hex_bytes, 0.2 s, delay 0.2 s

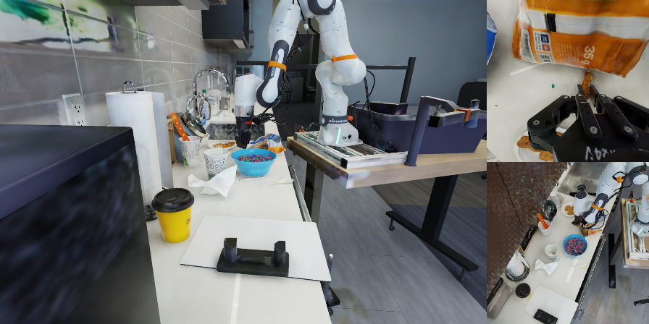R 2 366 1147, -1 100 -1, -41 -1 -91, 18. Camera 380, 0 34 94, 100 -1 0

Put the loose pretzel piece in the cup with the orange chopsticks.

72E89270B7F27DB767CCE
